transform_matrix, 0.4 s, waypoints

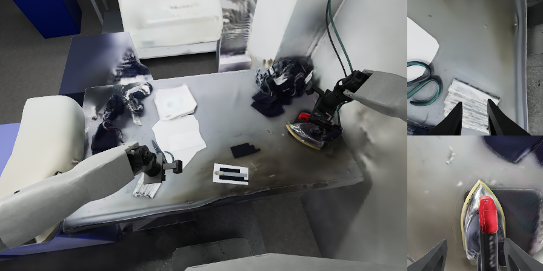R 600 -495 197, 16 16 -97, 73 -68 1, 58. L 431 173 136, -2 -19 -98, -99 10 0, 25. Base. Head -8 61. Camera 170 50 903, 48 -7 -88, -14 -99 0
right matrix: 0.662 0.733 0.159 0.600 0.716 -0.680 0.157 -0.495 0.224 0.010 -0.975 0.197; gripper: 0.058
left matrix: -0.102 -0.995 -0.020 0.431 -0.977 0.104 -0.186 0.173 0.187 0.001 -0.982 0.136; gripper: 0.025
base: 0.000 0.000 0.000
head: -0.147 1.059

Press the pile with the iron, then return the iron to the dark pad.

right matrix: 0.710 0.674 0.203 0.590 0.653 -0.738 0.168 -0.446 0.263 0.013 -0.965 0.221; gripper: 0.060
left matrix: -0.102 -0.995 -0.021 0.431 -0.977 0.104 -0.186 0.173 0.187 0.001 -0.982 0.136
base: 0.000 0.000 0.001
head: -0.147 1.060
